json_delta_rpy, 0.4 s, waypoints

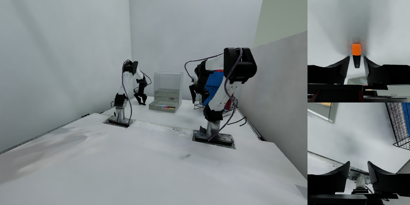R 194 -210 153, 42 19 -89, 42 -91 0, 59. L 416 340 16, 8 20 -98, 89 -45 -2, 46. Camera -700 -224 399, 89 34 -29, 36 -93 0

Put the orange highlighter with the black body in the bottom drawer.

{"right": {"position": {"x": -0.6, "y": 0.0, "z": -0.8}, "rotation": {"roll": 0.1, "pitch": 0.4, "yaw": 0.3}}, "left": {"position": {"x": 0.7, "y": -1.9, "z": 2.0}, "rotation": {"roll": -0.2, "pitch": -0.3, "yaw": -0.5}, "grip": 0.00}}
